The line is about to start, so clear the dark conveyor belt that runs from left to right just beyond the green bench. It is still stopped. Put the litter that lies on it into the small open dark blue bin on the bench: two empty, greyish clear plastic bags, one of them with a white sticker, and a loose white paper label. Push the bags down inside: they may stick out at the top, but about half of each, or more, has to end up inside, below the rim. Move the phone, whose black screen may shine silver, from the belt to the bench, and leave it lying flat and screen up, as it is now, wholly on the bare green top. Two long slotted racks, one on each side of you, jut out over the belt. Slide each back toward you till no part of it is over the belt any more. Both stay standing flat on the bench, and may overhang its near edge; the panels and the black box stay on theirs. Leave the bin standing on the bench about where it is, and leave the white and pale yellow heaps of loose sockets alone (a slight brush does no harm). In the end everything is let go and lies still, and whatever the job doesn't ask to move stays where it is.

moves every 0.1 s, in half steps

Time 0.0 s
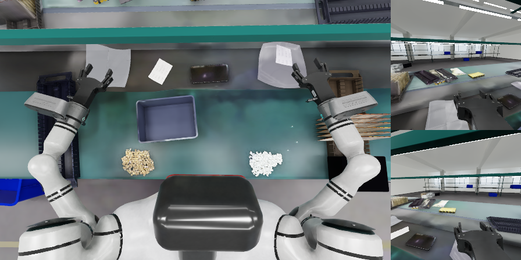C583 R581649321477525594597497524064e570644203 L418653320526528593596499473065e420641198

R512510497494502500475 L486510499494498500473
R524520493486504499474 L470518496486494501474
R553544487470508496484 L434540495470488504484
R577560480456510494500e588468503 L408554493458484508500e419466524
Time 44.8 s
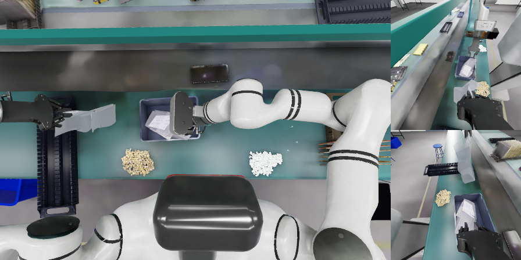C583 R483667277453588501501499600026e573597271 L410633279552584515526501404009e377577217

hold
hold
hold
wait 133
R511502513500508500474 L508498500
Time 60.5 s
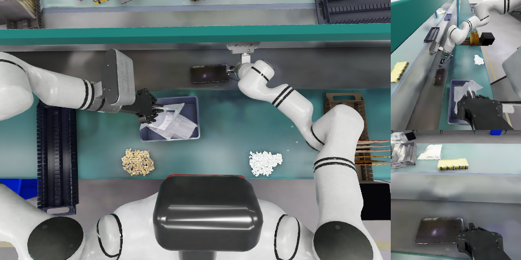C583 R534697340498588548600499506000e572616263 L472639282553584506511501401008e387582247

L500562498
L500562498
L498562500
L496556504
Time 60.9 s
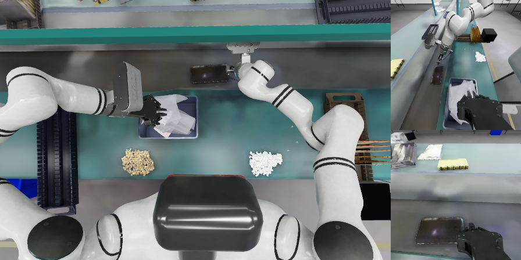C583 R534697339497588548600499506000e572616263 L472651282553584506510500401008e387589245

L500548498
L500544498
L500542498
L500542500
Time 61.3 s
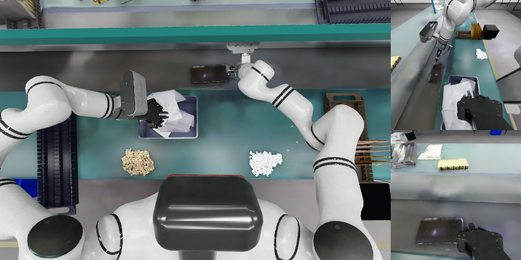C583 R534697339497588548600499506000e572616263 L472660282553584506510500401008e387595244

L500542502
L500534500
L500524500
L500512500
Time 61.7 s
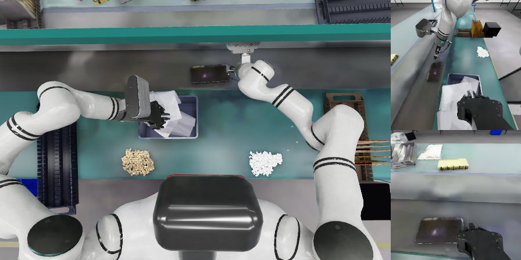C583 R534697339497588548600499506000e572616263 L472666282553584506510500401008e387598244

L500504502
hold
hold
hold
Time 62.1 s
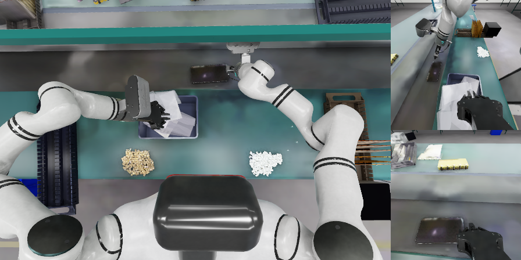C583 R534697339497588548600499506000e572616263 L472666282553584506510500401008e388599243

hold
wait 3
L498508496
L498514492
L499528484
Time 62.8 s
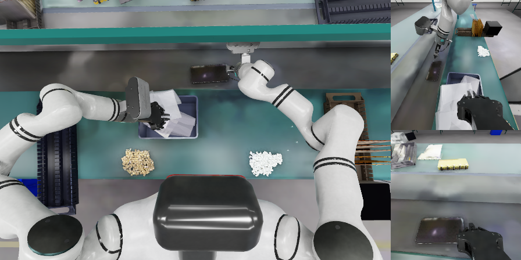C583 R534697339497588548600499506000e572616263 L472669282553584506511501401008e387600243

L501538480
L501540480
L503538484
L503536486
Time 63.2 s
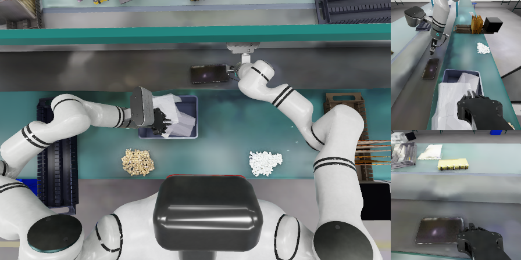C583 R534697339497588548600499506000e572616263 L472677278553584506510501401008e387604240

L501536486
L498530492
L500522494
L502508496500498500518
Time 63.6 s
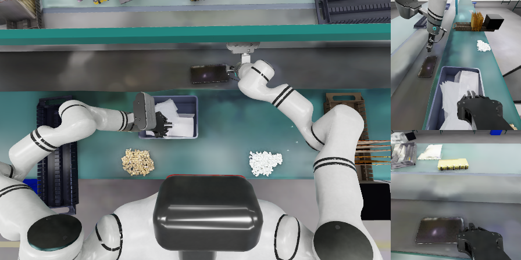C583 R534697339497588548600499506000e572616263 L472682277553585506511500401010e388607238

L500500498500500500518
L502478498500500500514
L500460498
L498442508500494504500
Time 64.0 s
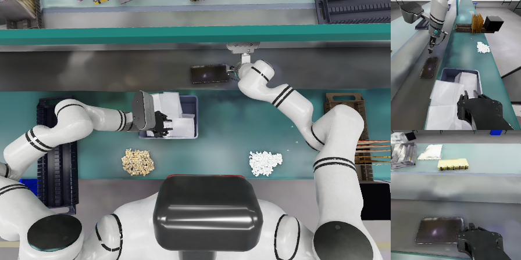C583 R534697339497588548600499506000e572616263 L472677277552585507513500401025e387604239

L493436518498486508500
L492452534499478512500
L488474541497470518500
L488486535499476516500
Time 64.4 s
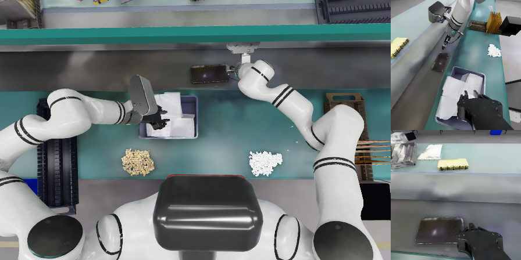C583 R534697339497588548600499506000e572616263 L470669284542590513532499405025e389597246

L495488526501484512500e519494529
L495494510500492506500e511502513
L504496502
hold
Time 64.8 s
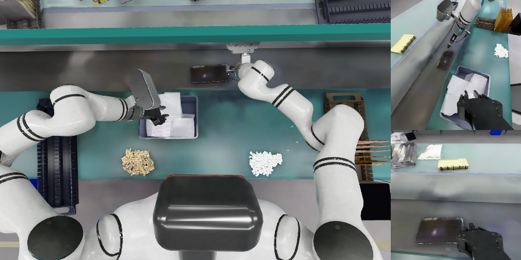C583 R534697339497588548600499506000e572616263 L469668287538591516537501407025e391597249

hold
L500500498498492500475
L498502500496484502475
L498504502494470504486
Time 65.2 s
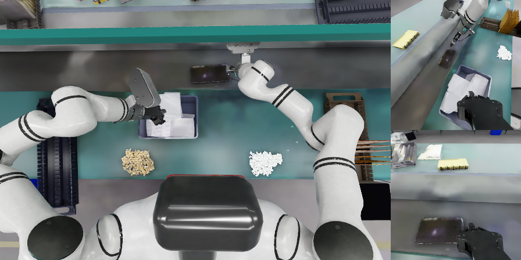C583 R534697339497588548600499506000e572616263 L468669287535592517548498412000e392597250

L496506504492456506500
L498508506494454508500
L498508506494454508500
L498506506492454508500
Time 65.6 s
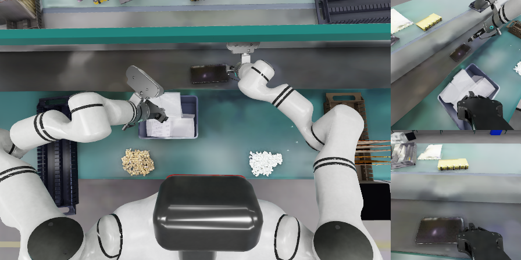C583 R534697339497588548600499506000e572616263 L467670288523595522577496436000e398598256

L498506506492454508500
L498506508492454508500
L498508506492452506500
L498506506492452506500e547520524
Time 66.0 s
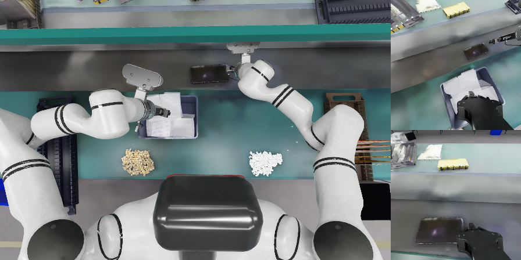C583 R534697339497588548600499506000e572616263 L465672290510597522595497470000e406600262

L498508504492454508500e549520523
L502518504494466506500
L502530504496480504500
L500542502498490502500
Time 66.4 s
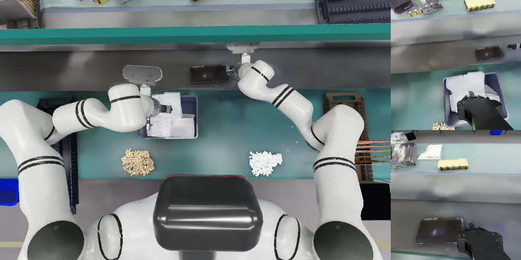C583 R534697339497588548600499506000e572616263 L465677291502598520600500492000e413604265

L502550502
L502544500
L502534502
L502528502
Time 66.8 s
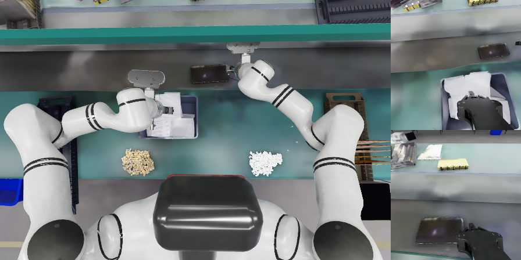C583 R534697339497588548600499506000e572616263 L465685292501598520600500493000e413608263

L500528502
L500530502
L502530502
L502526500
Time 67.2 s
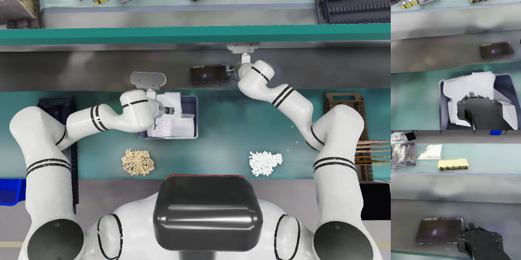C583 R534697339497588548600499506000e572616263 L465689293501598520600500492000e413610262

L502528500
L500514496
L500500494
L503474490500498500500
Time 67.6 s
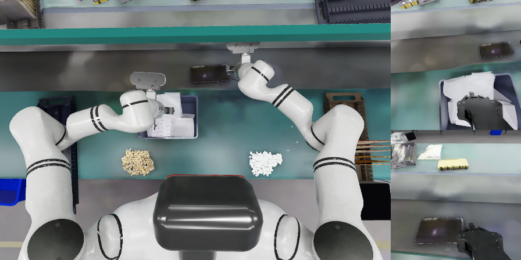C583 R534697339497588548600499506000e572616263 L465688292501598520600500493000e413610262

L503450486502496500500e500492504
L506428498512494499500e504486508
L506422504518492499500
L506436508516494501500
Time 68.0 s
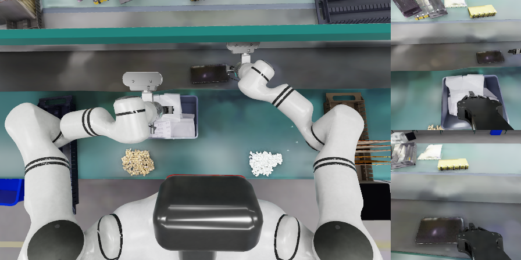C583 R534697339497588548600499506000e572616263 L466675291501596528600500499000e414607264

L504456506510496501500
L502478502
L500492500
hold
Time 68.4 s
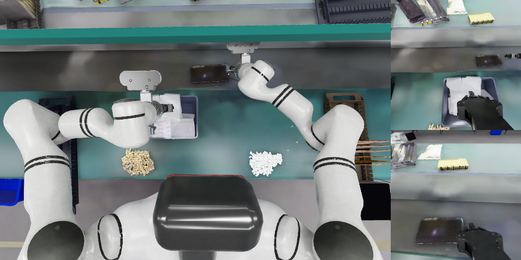C583 R534697339497588548600499506000e572616263 L466671292500595531600500500000e415605265

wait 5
L500500502502508500540
L500500504504518500540
L498500508506534502540
L497500510506546504535
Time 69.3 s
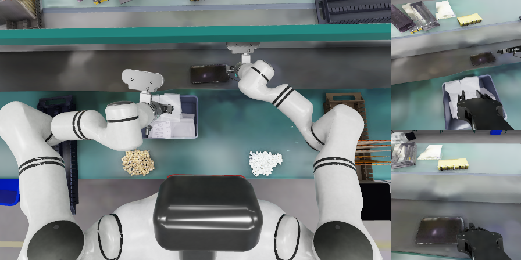C583 R534697339497588548600499506000e572616263 L467670293506594533598501479047e411604264

L495500512508550502523
L495500510508554502511
L493502510508554504500
L495500510508552502500
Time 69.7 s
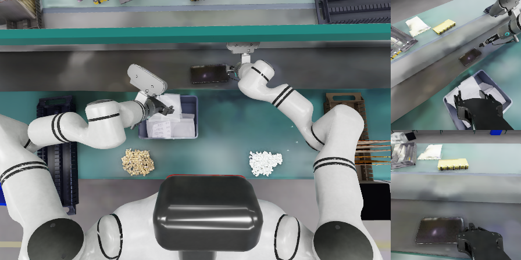C583 R534697339497588548600499506000e572616263 L467670295518592534580507441063e401600259

L493500510506552502500
L491502512506552502500e465492470
L493500514508552502500e471494472
L495502510506550502500
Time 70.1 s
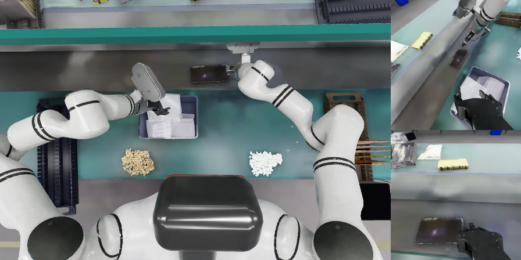C583 R534697339497588548600499506000e572616263 L466670297529591529548513413063e394598253

L495500512506550502500
L495498512506552502500
L495500512506544502500
L497502512506538500500
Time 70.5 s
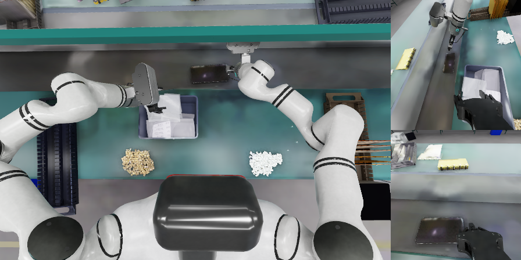C583 R534697339497588548600499506000e572616263 L466670299536591522512519402063e393595252

L507520510502522500500
L511538511500506500500
L516546507
L516546509
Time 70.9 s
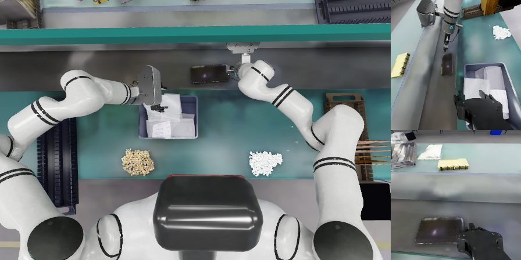C583 R534697339497588548600499506000e572616263 L468677301537591520505520402063e395599253

L512538507
L510530503
L504518502500500500488e506522496
L502510500500500500488e504516496
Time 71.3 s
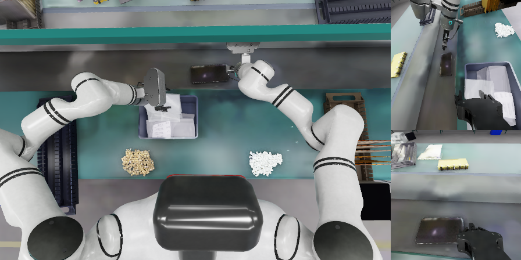C583 R534697339497588548600499506000e572616263 L469681302538590520505520402056e397603253

L500504498500498500479
L498504496500498500485
L498504492500500500482
L499502490500500500488
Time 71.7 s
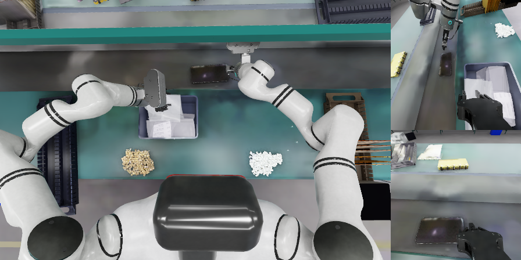C583 R534697339497588548600499506000e572616263 L469682301538590520505520402034e397604253

L499500486500500500482
L497498484498500500487
L497494482498500500481
L497492478498500500483
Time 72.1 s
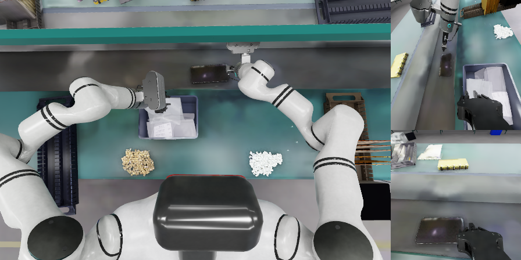C583 R534697339497588548600499506000e572616263 L470679299538590521506521402020e395603252

L497492480498502502479
L495494482496500502482
L497496484496500502485
L499496490498500500495
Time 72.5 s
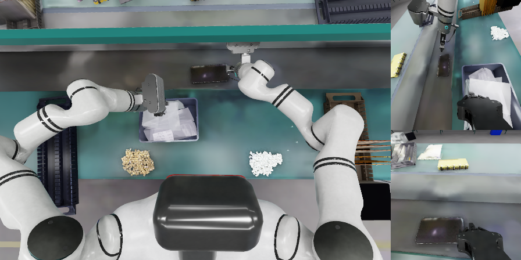C583 R534697339497588548600499506000e572616263 L469678296538590520505519402001e394602251

hold
hold
hold
hold
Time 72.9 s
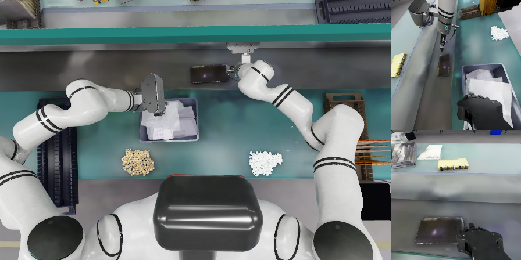C583 R534697339497588548600499506000e572616263 L469678296538590520505519402001e394602251

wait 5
L500506498
L500512496
L500516494
L502516494
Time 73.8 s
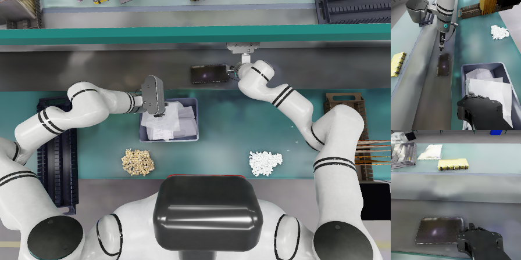C583 R534697339497588548600499506000e572616263 L469680296538590520506519402001e394603250

L502510498500500500514
L502504502500500500513
L500502506500500500522
L496504506500500502515
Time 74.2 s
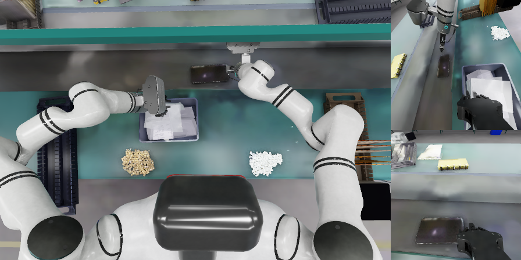C583 R534697339497588548600499506000e572616263 L470679297539590521505520402019e394603250

L488494499498500504509
L482484491
L474462491
L475444489
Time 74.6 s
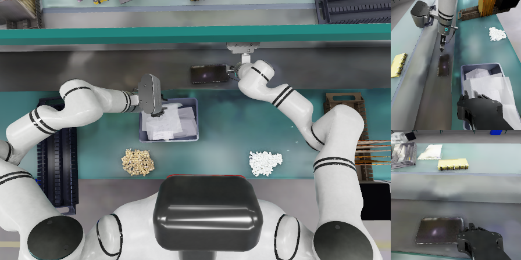C583 R534697339497588548600499506000e572616263 L467674295538590519505519402025e392599250

L474454493
L480470493
L490486495
L496496498
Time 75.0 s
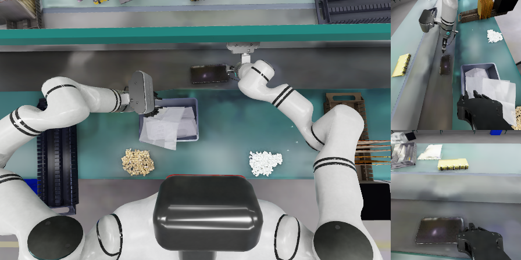C583 R534697339497588548600499506000e572616263 L464668294538591520505519402025e390594248

hold
hold
hold
hold
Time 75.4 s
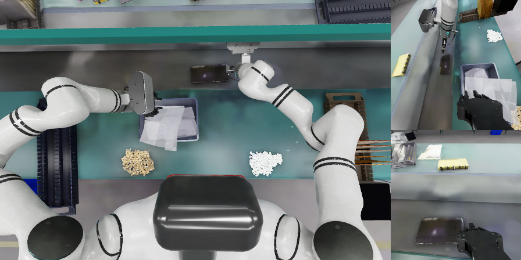C583 R534697339497588548600499506000e572616263 L464668294537591520505519402025e390594248

hold
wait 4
L500502498498492498475
L502502496498484498475
L502506492496466500487
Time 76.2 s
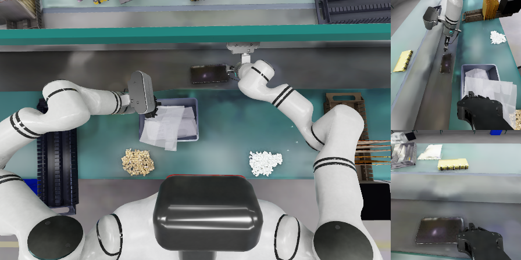C583 R534697339497588548600499506000e572616263 L464668293536591522517517403000e390595248

L507512488492454500500
L509514484490450499500
L511512487490446499500
L511512485490446499500
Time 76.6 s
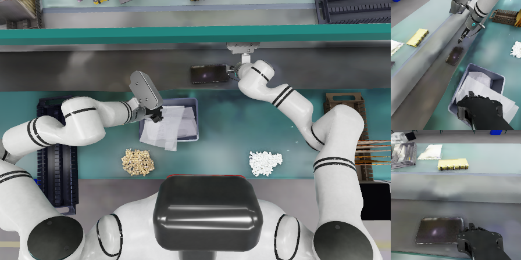C583 R534697339497588548600499506000e572616263 L465671290526593527556509417000e394599252

L513512485490446499500
L513512483490446499500
L513510483490448499500
L513512483490448499500
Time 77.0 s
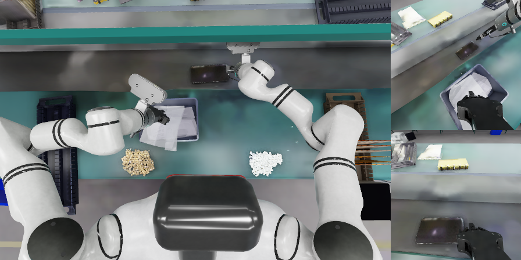C583 R534697339497588548600499506000e572616263 L466673287515595529586502449000e403605258

L513512483490446499500e565544525
L513516485490456499500e555540515
L513518487492464500500
L506536494496480500500
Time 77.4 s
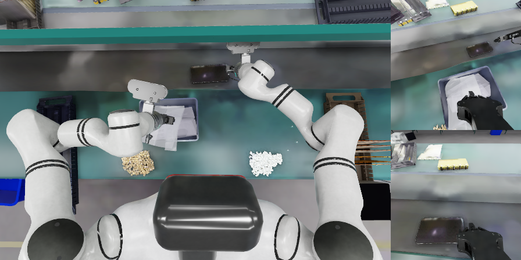C583 R534697339497588548600499506000e572616263 L468677284506596526597500478000e412611261

L504554496
L500552496
L502540498
L502534500
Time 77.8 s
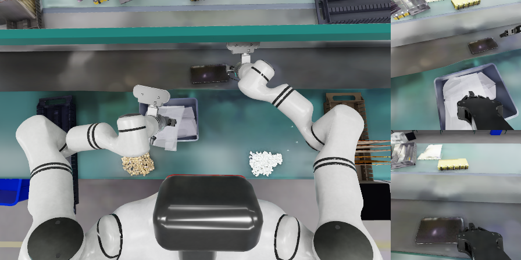C583 R534697339497588548600499506000e572616263 L468686284506596526598500479000e412616258

L502532500
L502530500
L502530500
L502528500
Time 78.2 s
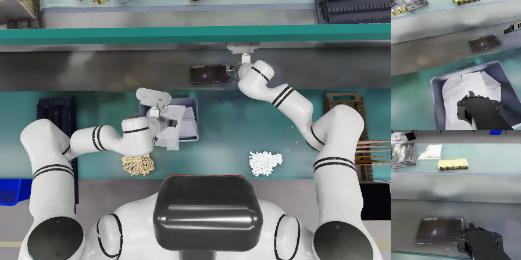C583 R534697339497588548600499506000e572616263 L468692284506596526598500479000e412619256

L502524498
L502498498
L500474500e506500504
L502440502e509488516
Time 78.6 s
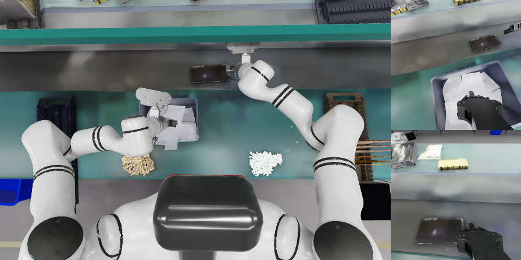C583 R534697339497588548600499506000e572616263 L468689284506596526598499479000e412619256

L500420498
L507424520504496500500
L510436539508492500500
L524462575516484499500
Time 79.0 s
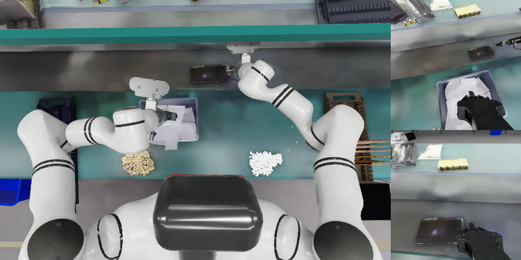C583 R534697339497588548600499506000e572616263 L470675290505595530599500484000e417614262

L533486606524476499500
L542512616522476497500
L544530616518482497500
L538558612512488499500
